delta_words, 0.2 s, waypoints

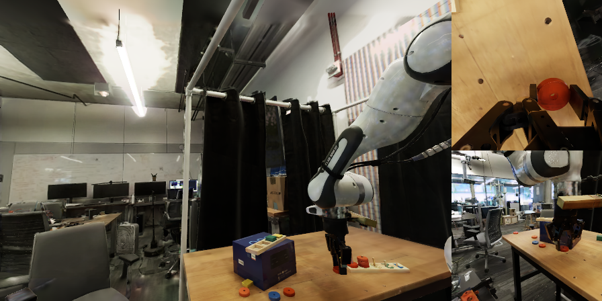R 372 318 671, 0 100 3, -13 3 -99, 36. Camera 389, 1 -15 99, 100 5 0

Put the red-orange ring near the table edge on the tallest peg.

R right 38 up 4 away 39 tipnear 2 ccw 2 close 36
